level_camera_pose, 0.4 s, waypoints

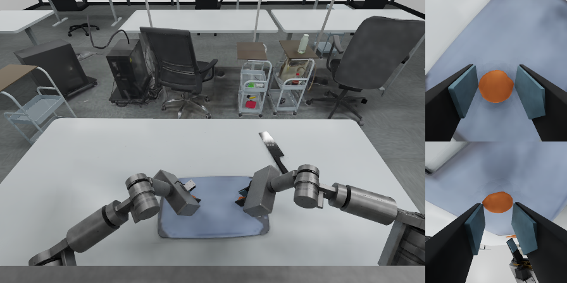R 103 670 351, -49 85 20, -38 0 -93, 33. L -77 669 356, 38 87 32, 64 1 -77, 46. Base. Camera 729, 0 73 69, 100 0 0
R526668338451585520462500407033 L481667339538587532564501423046 B500500500

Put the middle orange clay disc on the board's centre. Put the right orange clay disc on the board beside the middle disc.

R521668338451585520462500407030 L485669340538586533564501423044
